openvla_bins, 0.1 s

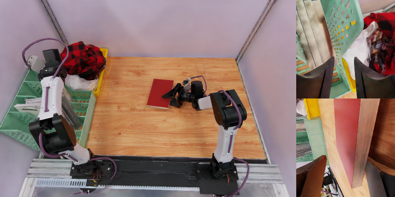R 110 3 1054, -81 -15 57, 41 55 73, 64. L -458 -102 894, -65 -7 76, 35 -91 21, 30. Camera 939, -1 -53 -85

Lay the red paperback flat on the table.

137 129 126 127 128 128 186 128 129 129 128 128 128 83
